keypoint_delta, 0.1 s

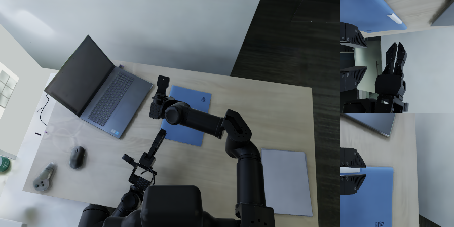R -31 1125 522, 12 84 53, 98 0 -21, 13. L -55 1096 333, 47 -4 88, 2 -100 -6, 39. Camera 1228, -2 93 37, 100 2 0

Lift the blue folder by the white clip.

R494528488470504500521504492 L503501499506509500500500500
